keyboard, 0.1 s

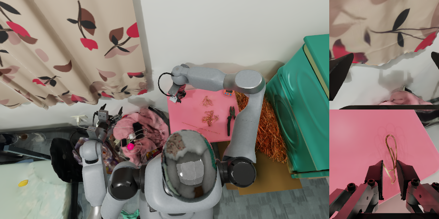R 70 1125 540, 1 100 1, -85 0 53, 19. L -305 965 427, 20 29 94, 98 -4 -20, 98. Camera 1177, -2 92 38, 100 2 0

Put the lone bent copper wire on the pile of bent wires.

R> d12 r1 s7 e5 j1 x19
